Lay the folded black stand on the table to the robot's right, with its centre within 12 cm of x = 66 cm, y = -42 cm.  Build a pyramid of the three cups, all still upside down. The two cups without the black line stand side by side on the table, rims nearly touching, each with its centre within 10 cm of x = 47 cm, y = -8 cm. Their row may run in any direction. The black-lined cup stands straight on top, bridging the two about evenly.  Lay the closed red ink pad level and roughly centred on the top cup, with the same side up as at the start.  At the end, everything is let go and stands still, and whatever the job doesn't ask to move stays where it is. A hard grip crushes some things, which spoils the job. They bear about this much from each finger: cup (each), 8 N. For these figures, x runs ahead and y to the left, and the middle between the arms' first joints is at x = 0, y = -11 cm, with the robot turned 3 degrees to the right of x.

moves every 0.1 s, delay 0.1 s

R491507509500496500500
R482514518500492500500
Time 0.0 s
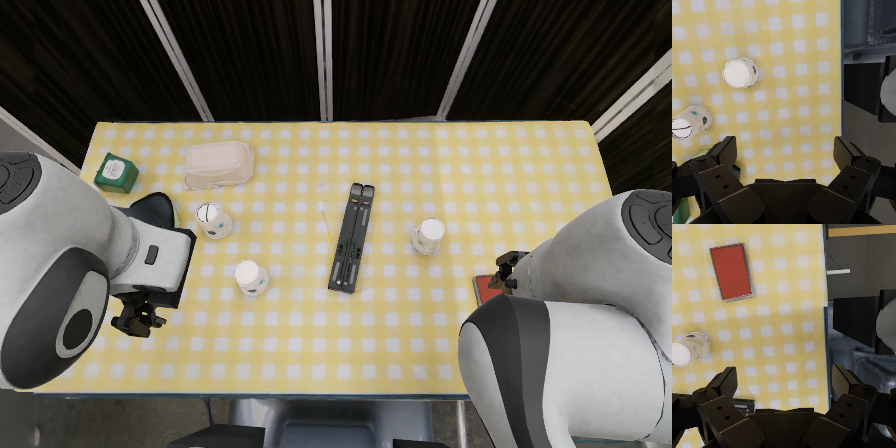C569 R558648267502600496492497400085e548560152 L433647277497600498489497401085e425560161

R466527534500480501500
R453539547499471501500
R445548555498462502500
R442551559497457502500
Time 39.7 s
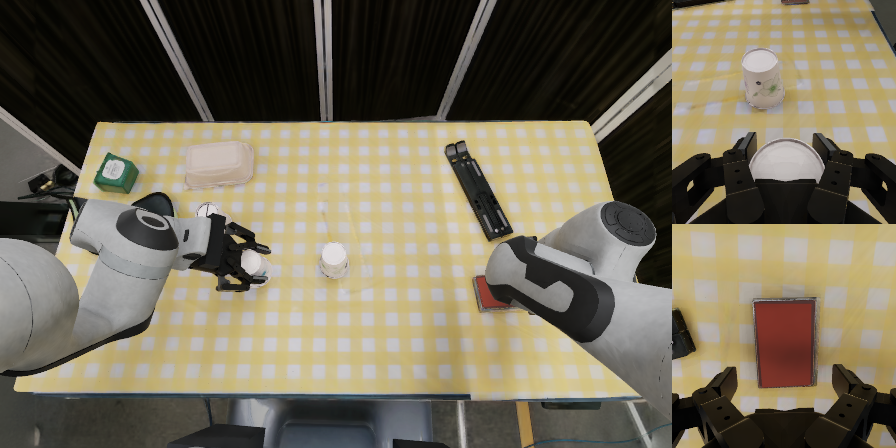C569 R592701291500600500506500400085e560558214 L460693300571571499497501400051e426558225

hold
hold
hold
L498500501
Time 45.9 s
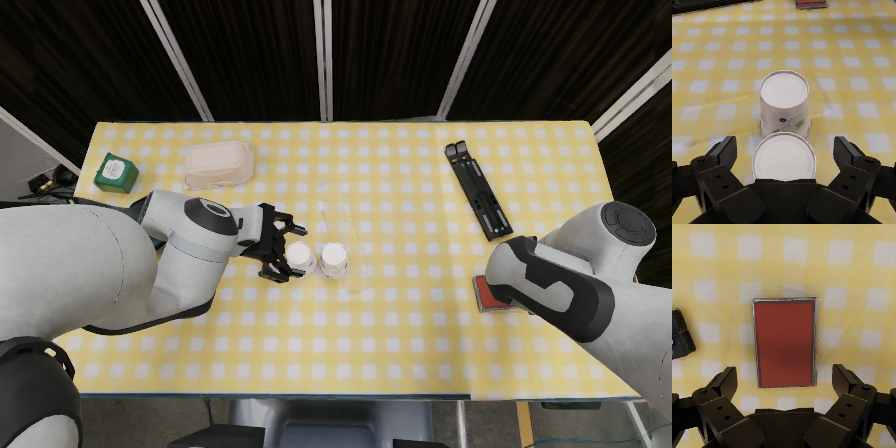C569 R592701291500600500506500400085e560558214 L479699309571570500498502400085e431563236

L435467509
L422476519498500502500
L413491529497500502500
L410503539497501502500
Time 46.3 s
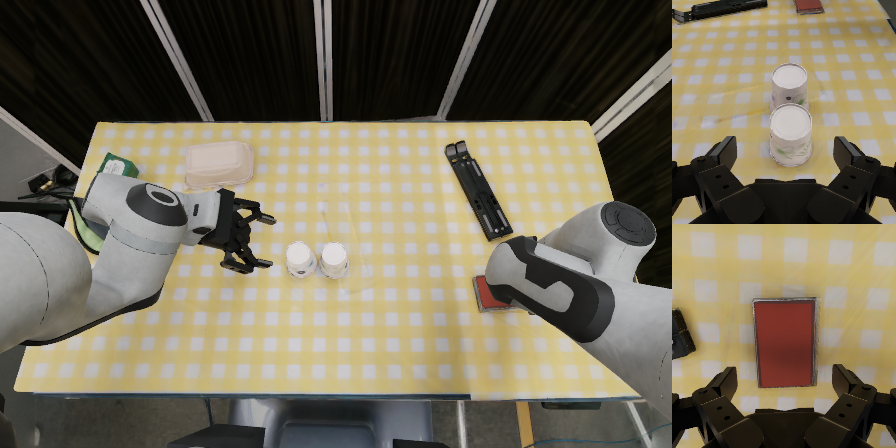C569 R592701291500600500506500400085e560558214 L458688313572570501498503400085e425560230

L410511546496501502500
L411519551496502502500
L419525549495503502500
L426528546495503502500
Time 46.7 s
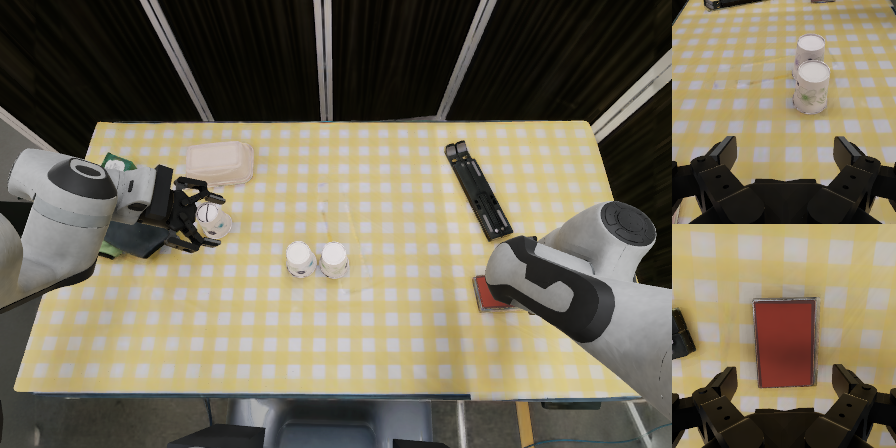C569 R592701291500600500506500400085e560558214 L432685324571570503500504400085e418563236

L443527537495504502500
L456525529496504502500
L472521519496504502500
L483517511497504502500
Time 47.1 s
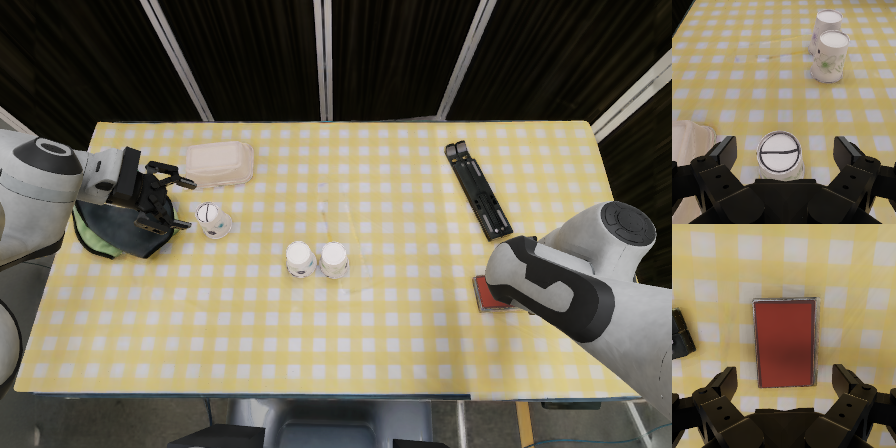C569 R592701291500600500506500400085e560558214 L419688333572570502500503400085e413570244

L489515506497503502500
L490514503497503502500
L490513503497503502500
L490514503497503502500
